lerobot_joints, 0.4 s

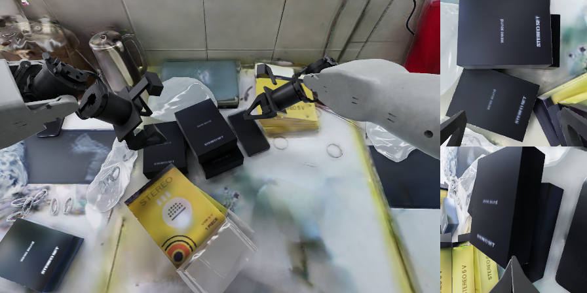R joints -61 -42 90 61 -80 -43 49, 637 -171 137, -7 79 -61, 45 -52 -72, 0. L joints 52 49 -76 -103 53 49 11, 556 60 203, 24 -46 -86, -88 -47 1, 89. Camera 254 -105 639, 49 2 -87, 1 -100 -1
{"right_j1.pos": -61.0, "right_j2.pos": -42.2, "right_j3.pos": 90.5, "right_j4.pos": 61.1, "right_j5.pos": -80.5, "right_j6.pos": -43.5, "right_j7.pos": 49.1, "right_grip.pos": 0, "left_j1.pos": 52.4, "left_j2.pos": 48.6, "left_j3.pos": -76.5, "left_j4.pos": -103.1, "left_j5.pos": 52.8, "left_j6.pos": 49.5, "left_j7.pos": 11.5, "left_grip.pos": 99}

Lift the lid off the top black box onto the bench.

{"right_j1.pos": -62.1, "right_j2.pos": -37.5, "right_j3.pos": 90.7, "right_j4.pos": 53.4, "right_j5.pos": -79.1, "right_j6.pos": -43.1, "right_j7.pos": 51.4, "right_grip.pos": 0, "left_j1.pos": 58.3, "left_j2.pos": 45.0, "left_j3.pos": -83.0, "left_j4.pos": -95.9, "left_j5.pos": 52.9, "left_j6.pos": 45.9, "left_j7.pos": 14.8, "left_grip.pos": 99}
